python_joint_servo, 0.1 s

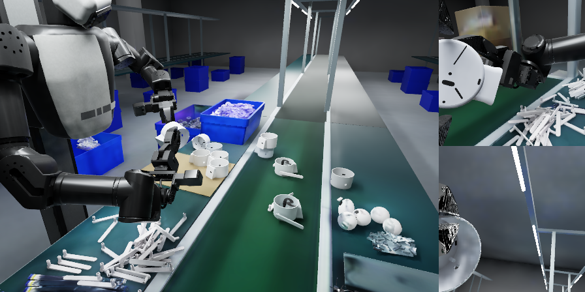R joints -23 -18 28 -74 -76 68 68, 335 59 304, -12 87 48, 8 49 -87, 8. L joints 53 66 16 -141 -52 -15 -1, 297 95 277, 50 -81 -31, -9 31 -95, 92. Camera 730 -727 607, -27 88 -39, 96 29 -1
right.servo_j([-0.404, -0.308, 0.491, -1.299, -1.327, 1.184, 1.185])
right.gripper.move(0.008)
left.servo_j([0.926, 1.160, 0.281, -2.459, -0.905, -0.254, -0.026])
left.gripper.move(0.092)

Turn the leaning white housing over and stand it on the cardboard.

right.gripper.move(0.000)
left.servo_j([0.957, 1.144, 0.315, -2.463, -0.907, -0.277, -0.023])
